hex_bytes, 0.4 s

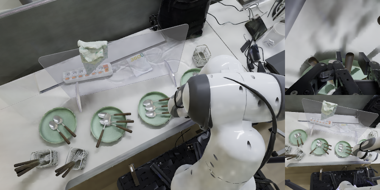R 269 985 389, 10 98 18, -88 0 48, 36. Camera 1039, 0 92 38, 100 0 0

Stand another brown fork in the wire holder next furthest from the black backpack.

7FB80480180080080099B
